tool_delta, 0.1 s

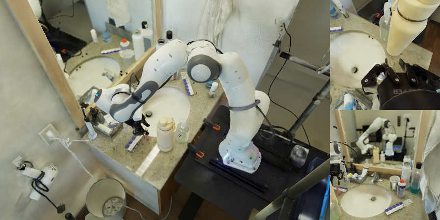R -95 1078 657, 60 80 -2, -4 0 -100, 47. Camera 1193, 0 81 59, 100 0 0

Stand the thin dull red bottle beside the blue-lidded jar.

R487499509500497500501
